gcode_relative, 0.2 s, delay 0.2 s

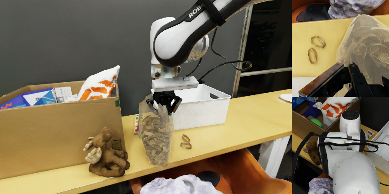R 721 121 156, -1 0 -100, 45 90 -1, 20. Camera 368 470 427, 75 -56 -34, -61 -79 -4

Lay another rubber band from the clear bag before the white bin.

G91 G1 X1.1 Y0.1 Z-0.5 A-0.1 B-0.2 C0.0 S0.4
